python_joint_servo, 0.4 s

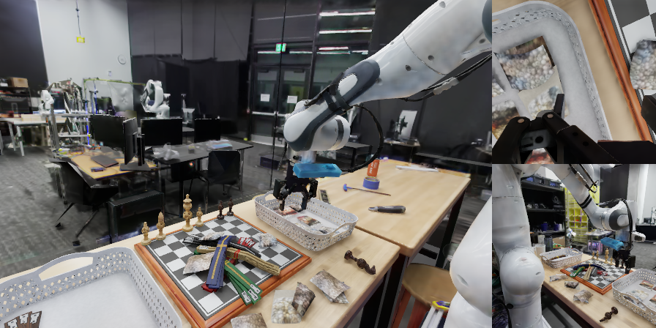R joints -11 -8 -3 -138 2 133 10, 467 -115 121, 2 2 -100, 43 90 3, 74. Camera 58 498 443, 70 -67 -24, -68 -73 6
arm.servo_j([-0.195, -0.143, -0.055, -2.412, 0.039, 2.315, 0.170])
arm.gripper.move(0.074)

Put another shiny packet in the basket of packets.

arm.servo_j([-0.135, -0.070, 0.056, -2.358, 0.019, 2.323, 0.589])
